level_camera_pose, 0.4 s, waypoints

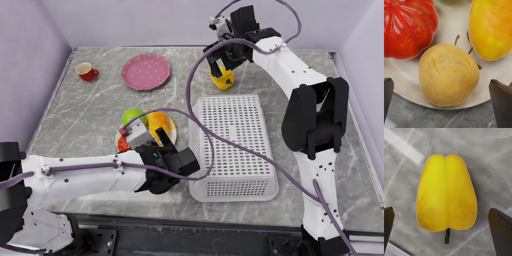R 90 579 578, -37 73 58, 81 -5 59, 86. L -147 615 270, -39 50 77, 84 -14 52, 86. Camera 680, -3 87 49, 100 3 0
R522645394463573558581495559086 L463654317461550577584486552086

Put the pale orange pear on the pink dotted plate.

R523645395463572558581495559086 L463660322463550578585485550086
